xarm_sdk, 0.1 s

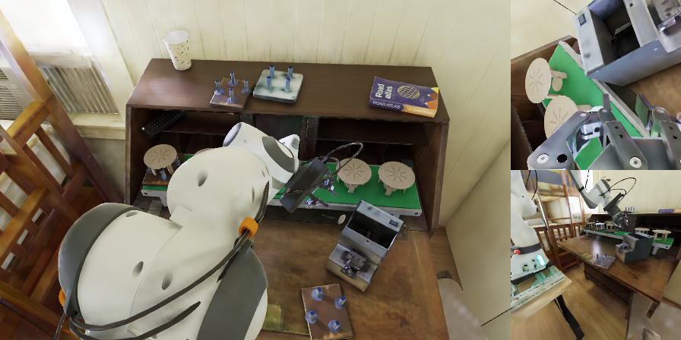R 494 -402 182, -6 -70 -71, -42 66 -62, 35. Camera -18 -202 947, 64 -1 -77, -6 -100 -4
arm.set_servo_cartesian([493.7, -402.0, 181.8, -138.8, -19.4, -164.1])
arm.set_gripper_position(343)

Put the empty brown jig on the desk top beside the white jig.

arm.set_servo_cartesian([450.7, -395.8, 196.2, -152.4, -18.7, -159.7])
arm.set_gripper_position(349)
